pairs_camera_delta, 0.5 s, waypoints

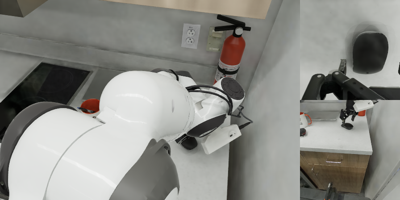R 138 132 889, -19 47 86, -84 38 -39, 82. Camera 764, 0 -71 -70

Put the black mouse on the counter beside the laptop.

position x=-5 y=+13 z=+31 rotation rx=+0.3 ry=+0.0 rz=+0.0 grip=+1
